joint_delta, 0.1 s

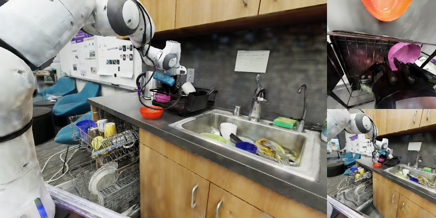R joints -15 44 8 -74 9 137 4, 819 -107 94, 34 13 -93, 30 92 24, 32. Camera -163 -405 296, 91 31 -27, 33 -94 3

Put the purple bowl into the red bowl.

R499496500494500500500497
